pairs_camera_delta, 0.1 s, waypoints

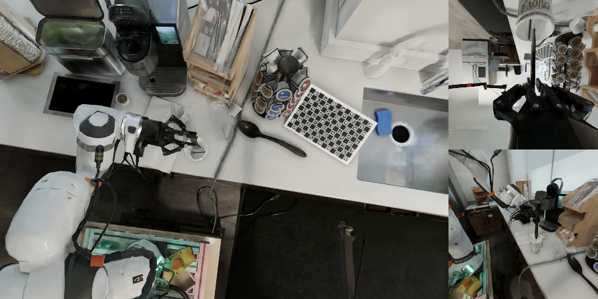R -100 -27 901, 95 21 23, 17 -97 17, 21. Camera 1127, 0 -17 -99

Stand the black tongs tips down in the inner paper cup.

position x=-3 y=+1 z=+39 rotation rx=+0.4 ry=-0.4 rz=+0.6 grip=-20
